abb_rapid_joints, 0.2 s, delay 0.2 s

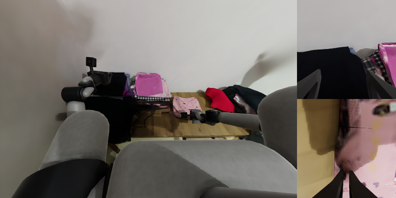R joints -28 73 -65 -116 -11 38 -19, 424 -294 35, 41 -5 -91, 91 -8 41, 7. L joints 11 26 37 -143 35 53 -22, 554 321 356, 96 -21 -17, -21 -98 0, 57. Torso joints 709. Base. Camera 64 58 624, 70 -1 -71, -1 -100 0
T_ROB_R: MoveAbsJ [-28.1,72.7,-64.6,-116.3,-10.9,37.9,-18.8], vmax, fine, tool0;
T_ROB_R: g_MoveTo 6.9;
T_ROB_L: MoveAbsJ [10.7,25.6,37.4,-142.6,34.6,52.9,-22.2], vmax, fine, tool0;
T_ROB_L: g_MoveTo 56.7;
Set_torso [709.0];
Set_base [0.0,0.0,0.0];

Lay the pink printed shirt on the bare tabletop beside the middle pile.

T_ROB_R: MoveAbsJ [-28.0,72.7,-64.6,-116.2,-10.9,37.7,-18.8], vmax, fine, tool0;
T_ROB_R: g_MoveTo 0.0;
T_ROB_L: g_MoveTo 56.6;
